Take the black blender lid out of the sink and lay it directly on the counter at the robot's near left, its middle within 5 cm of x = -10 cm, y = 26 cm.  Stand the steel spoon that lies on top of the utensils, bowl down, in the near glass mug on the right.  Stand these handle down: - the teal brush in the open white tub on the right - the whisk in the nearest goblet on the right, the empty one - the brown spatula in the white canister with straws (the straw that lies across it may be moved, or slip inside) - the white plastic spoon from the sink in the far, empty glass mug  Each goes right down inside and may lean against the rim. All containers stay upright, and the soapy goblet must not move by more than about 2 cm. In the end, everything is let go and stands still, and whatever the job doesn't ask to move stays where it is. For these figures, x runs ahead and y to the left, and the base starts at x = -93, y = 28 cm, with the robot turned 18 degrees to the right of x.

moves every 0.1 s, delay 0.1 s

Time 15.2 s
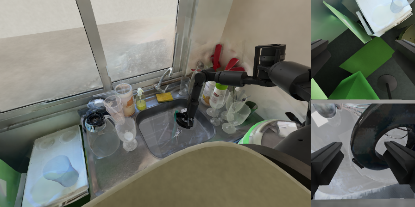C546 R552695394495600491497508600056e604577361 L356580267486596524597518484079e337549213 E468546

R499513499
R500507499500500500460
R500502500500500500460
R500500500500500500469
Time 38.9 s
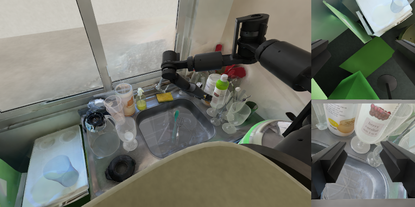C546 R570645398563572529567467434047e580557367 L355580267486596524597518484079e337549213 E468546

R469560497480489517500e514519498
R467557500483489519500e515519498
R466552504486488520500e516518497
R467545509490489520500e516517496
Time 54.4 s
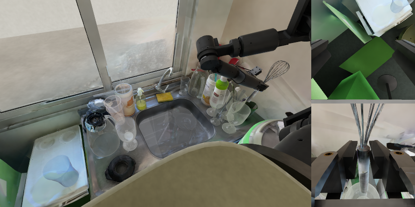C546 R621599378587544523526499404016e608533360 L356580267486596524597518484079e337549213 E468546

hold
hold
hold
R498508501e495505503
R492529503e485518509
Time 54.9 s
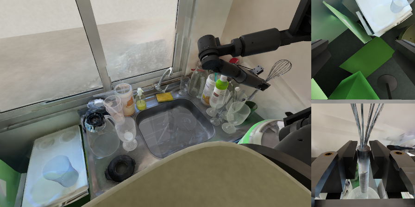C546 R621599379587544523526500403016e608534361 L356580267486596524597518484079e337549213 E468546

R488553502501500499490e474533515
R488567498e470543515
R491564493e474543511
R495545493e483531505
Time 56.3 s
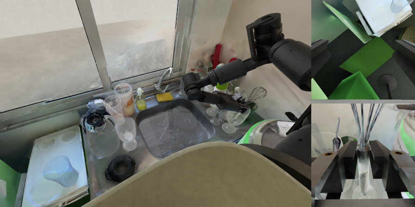C546 R615632377587543523526500403016e595555367 L355580267486596524597518484079e337549213 E468546

R500509499
R500503499500500499514
R500501500500500499508
R500501500500500500507
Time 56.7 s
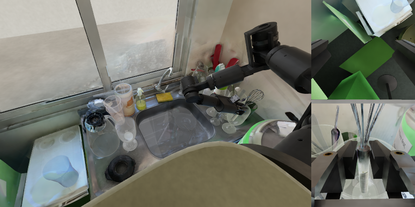C546 R614635377588542524526500403020e596561366 L355580267486596524597518484079e337549213 E468546

hold
hold
hold
R481487497
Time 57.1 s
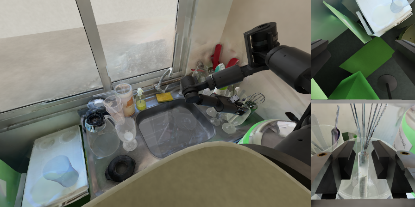C546 R614635377588542524526500403024e595561366 L355580267486596524597518484079e337549213 E468546

R462474494499499501500
R461471508494496507532e492484502
R467472522490493512532e509472500
R470472528491493514524
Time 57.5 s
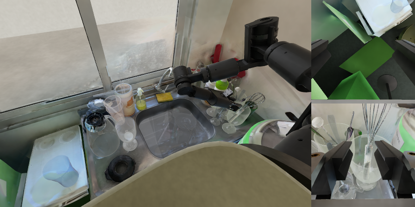C546 R602628377585547524529497404032e590558367 L356580267486596524597518484079e337549213 E468546

R470472529491493514506
R483484518495496508500
R496495505
hold
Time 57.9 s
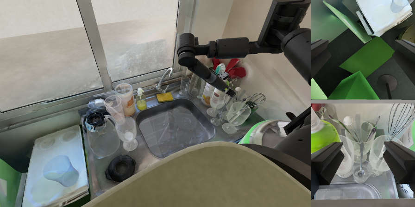C546 R592618388574563525538492408056e595546366 L356580267486596524597518484079e337549213 E468546

hold
R497504501499500501500e500501500
R489514503496498503500e496504501
R477528506493496506500e492509502
R466541508490495509500e488514502
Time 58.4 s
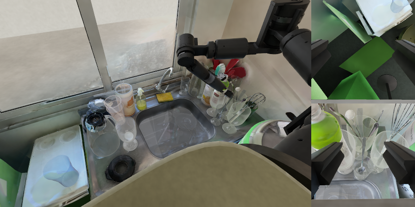C546 R590620389572565524540490409056e595546366 L356580267486596524597518484079e337549213 E468546

R457551510488494512500e485517502
R449558512487492514500e482521502
R444562514487491515500e480524501
R440566515488490517500e479528500
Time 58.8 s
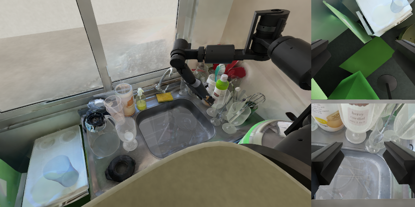C546 R569644394555582517553482417056e587555367 L355580267486596524597518484079e337549213 E468546

R440567516491490517500e479530498
R442566517493490516500e478531496
R447563519495490516500e479531494
R454559519497491515500e482530493
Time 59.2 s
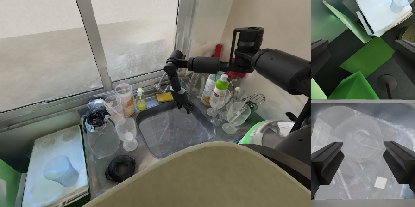C546 R544672402531594512570487429056e578567366 L355580267486596524597518484079e337549213 E468546

R463555518499491512500e483529491
R470548517501492510500e484527491
R479542515502494508500e487523491
R486534512502495506500e490519492
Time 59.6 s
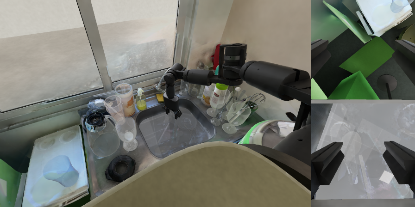C546 R529693410512598515579499439056e572578363 L355580267486596524597518484079e337549213 E468546

R491524508502496504500e493514494
R496514504501498502500e496508496
R499506501e498504498
hold
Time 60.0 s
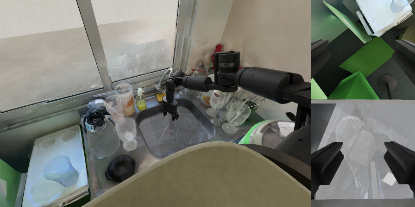C546 R526702414507598517582504443056e569583361 L355580267486596524597518484079e337549213 E468546

hold
hold
hold
R500501500500500500470
R501501501500499500470
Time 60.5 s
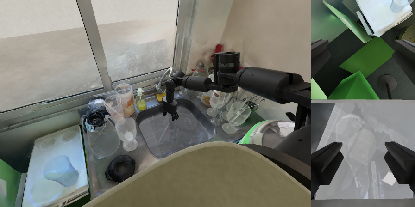C546 R526702413507598517582504443051e569583361 L355580267486596524597518484079e337549213 E468546

R501502501500499500479
R501502501
R501502500500499500506
R501502500
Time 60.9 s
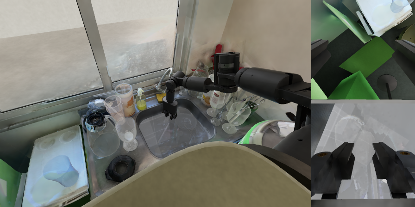C546 R526703414506598517583504444023e569584360 L355580267486596524597518484079e337549213 E468546

R501503501
R501503501
R501502500
R500502500
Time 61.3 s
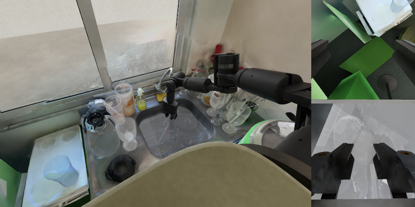C546 R526704414506598517583504444024e569584360 L355580267486596524597518484079e337549213 E468546

R500502501
R500502500
R500503500
R500503500
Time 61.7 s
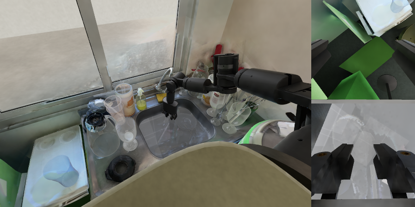C546 R526704414506598517583504444024e568585360 L355580267486596524597518484079e337549213 E468546

R500503500
hold
hold
R500502500
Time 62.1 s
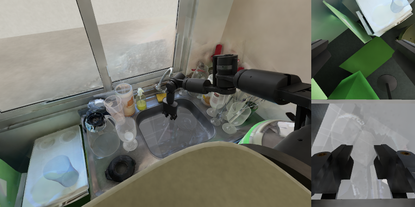C546 R526705414506598517583504444024e568585360 L355580267486596524597518484079e337549213 E468546

R500503500
R500500500
R500500500
R501500500
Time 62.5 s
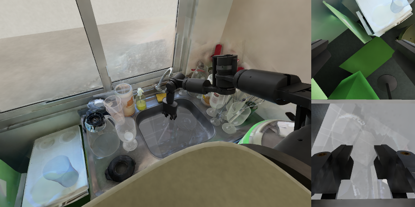C546 R526705414506598517583505445024e567585359 L355580267486596524597518484079e337549213 E468546

R500499500
R500498500
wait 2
R501501500
R501502500
R501503498
R500502495
R501501496
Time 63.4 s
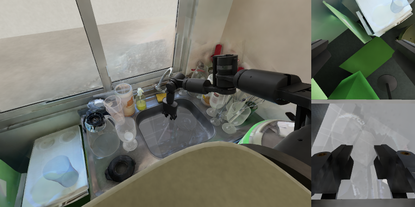C546 R526705414506598518583505445024e568585360 L355580267486596524597518484079e337549213 E468546

R501502496
R501502495
R501502495
R501501496
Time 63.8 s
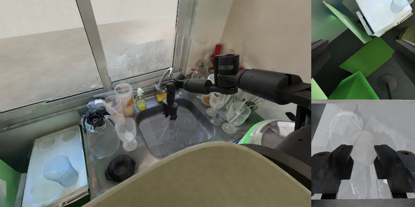C546 R526705413505598519583506444024e570585360 L355580267486596524597518484079e337549213 E468546

R501500496
R501501495
R502501496
R502501496
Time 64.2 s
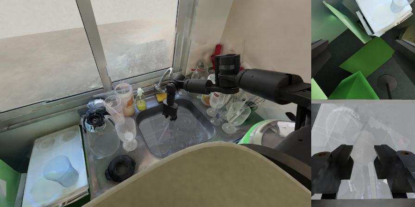C546 R526705412505598519583506444024e571585360 L355580267486596524597518484079e337549213 E468546

R501501496
R501496498
R501491499
R501494500500500500532
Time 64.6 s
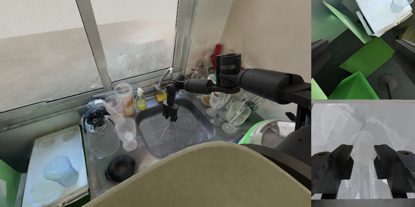C546 R527705410506598518583505445024e572585360 L355580267486596524597518484079e337549213 E468546

R500498501500500500532
R500500500500500500522
R500500500500500500505
hold
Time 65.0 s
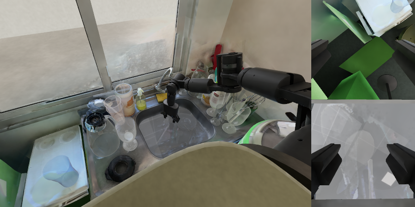C546 R527704409506598517583505445056e573584361 L355580267486596524597518484079e337549213 E468546

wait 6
R500501501
R500502501
R499502501
R499502502
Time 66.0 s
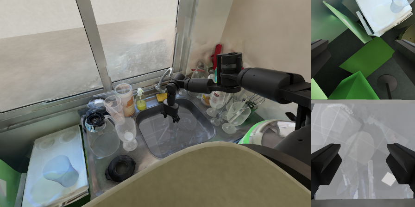C546 R527704410506598517583504445056e572584361 L355580267486596524597518484079e337549213 E468546

R499502501
R499502501
R500503502
R499502502
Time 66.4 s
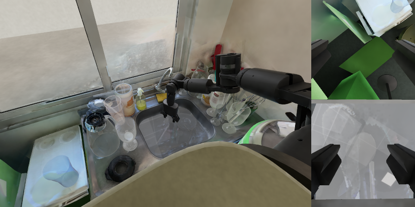C546 R527705411506598517583504445056e571584360 L355580267486596524597518484079e337549213 E468546

R499502501
R499502501
R500503501500501500500
R500503500
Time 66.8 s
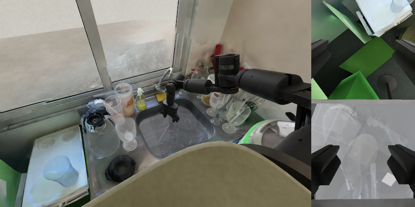C546 R526705411506598517583504444056e570585360 L355580267486596524597518484079e337549213 E468546

R500502500
R500502501
R500503500
R499503500
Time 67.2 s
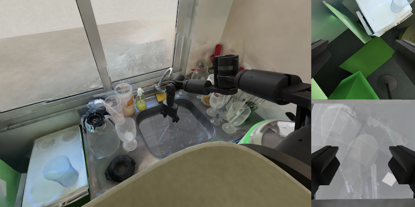C546 R526706411506598517583504444056e569586360 L355580267486596524597518484079e337549213 E468546

R500503500
R500503500
R500503500
R500502500
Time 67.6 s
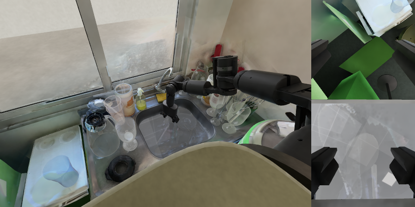C546 R526708411506598517583504444056e569586359 L355580267486596524597518484079e337549213 E468546

R500502500
R500503500
R500503500
R500500500
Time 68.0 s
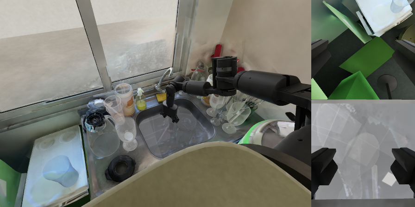C546 R526708411506598517583504444056e568587359 L356580267486596524597518484079e337549213 E468546

R500500500
R501500500
R500499500
hold
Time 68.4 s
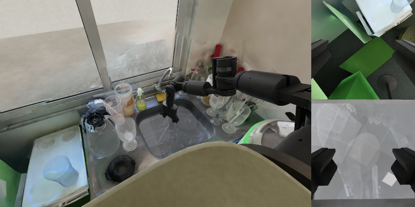C546 R526708411506598517583505444057e568587359 L355580267486596524597518484079e337549213 E468546

hold
R500500500500500500473
R500500500500500500473
R500498501500500500481
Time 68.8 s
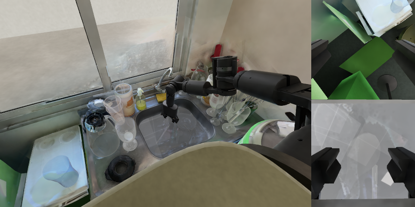C546 R527708410507598516583503444050e568586359 L355580267486596524597518484079e337549213 E468546

R499499501500500500485
R501499501500500500485
R500499500500500500485
R502476501502499500490
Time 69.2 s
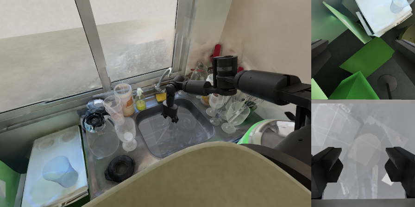C546 R526707410507598516583504444045e570585360 L355580267486596524597518484079e337549213 E468546

R503454501503498499490
R512451505507494497490
R519457506512491495490
R523461507514489493490
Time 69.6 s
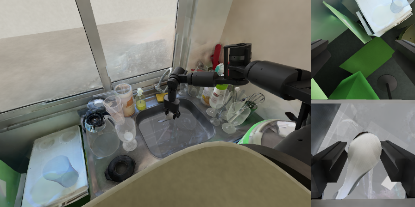C546 R529691411508597525586506449045e579576364 L355580267486596524597518484079e337549213 E468546

R522461507514488493490
R523461507514489492490
R523461508514489491490
R522461507514489491490
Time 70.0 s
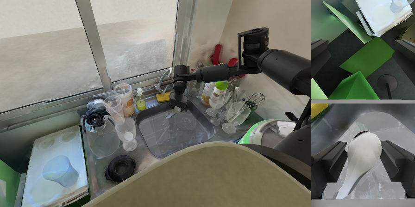C546 R539675413512588545593505465045e589564366 L355580267486596524597518484079e337549213 E468546

R522461507514490491490
R518463509514490490490
R516464510515490490490
R512466510514491491490
